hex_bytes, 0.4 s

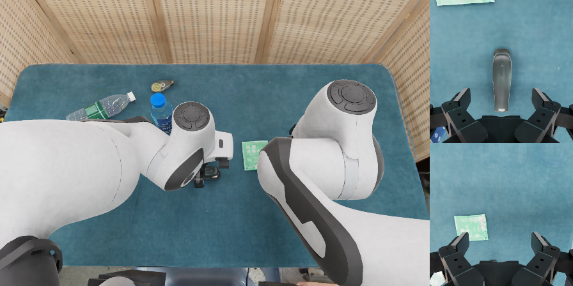R 195 675 216, 0 100 0, 0 0 -100, 85. L -47 796 247, 0 100 0, 0 0 -100, 85. Camera 879, 0 93 38, 100 0 0

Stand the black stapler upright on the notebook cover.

7F98048048088038020038038047FE800800800000
